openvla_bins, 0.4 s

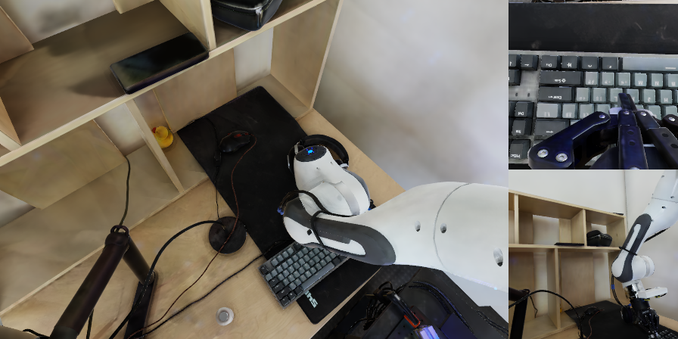R 207 223 802, 26 75 61, -83 49 -26, 0. Camera 885, 1 -46 -89

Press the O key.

128 133 136 128 128 128 0
